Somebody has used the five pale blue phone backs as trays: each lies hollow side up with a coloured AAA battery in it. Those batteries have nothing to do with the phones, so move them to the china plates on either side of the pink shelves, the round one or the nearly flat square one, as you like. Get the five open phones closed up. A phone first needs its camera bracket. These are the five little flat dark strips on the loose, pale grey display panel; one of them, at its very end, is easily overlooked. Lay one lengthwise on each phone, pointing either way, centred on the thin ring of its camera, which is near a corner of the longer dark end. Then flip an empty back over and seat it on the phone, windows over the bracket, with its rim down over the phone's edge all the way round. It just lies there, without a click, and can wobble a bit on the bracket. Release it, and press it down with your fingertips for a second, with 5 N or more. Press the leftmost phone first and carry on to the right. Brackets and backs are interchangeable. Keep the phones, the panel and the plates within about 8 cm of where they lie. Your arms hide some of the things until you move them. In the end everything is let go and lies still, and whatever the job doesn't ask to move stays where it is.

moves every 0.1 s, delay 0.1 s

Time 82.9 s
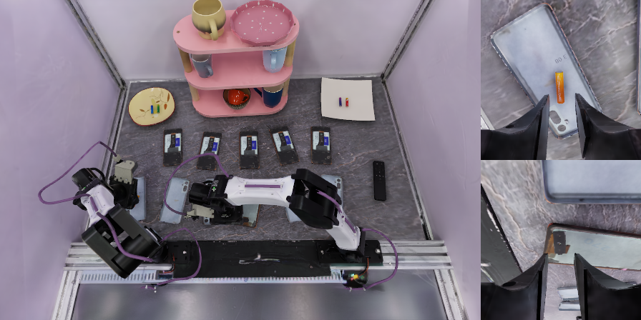C562 R487738320506600495498505600028 L390737339513586549598498478028

R501504499
R501504499
R502503499
hold
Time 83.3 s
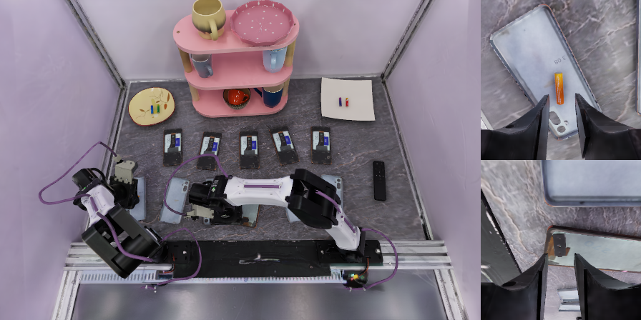C562 R487739319507600495498505600028 L390737339513586549598498478028

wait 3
R502502501500498500500 L499502500
R503504502499496499500 L498505500500499500500
R503507502500496499500 L498508500
R501507502 L499511499
